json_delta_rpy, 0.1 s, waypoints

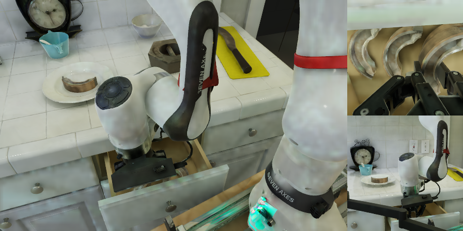R 269 219 87, 8 -16 -98, 28 95 -13, 27. Camera -130 374 714, 62 -38 -69, -51 -86 1

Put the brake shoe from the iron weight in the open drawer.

{"arm": {"position": {"x": 1.5, "y": 6.1, "z": -7.0}, "rotation": {"roll": 0.6, "pitch": 0.4, "yaw": 0.3}, "grip": 0.00}}
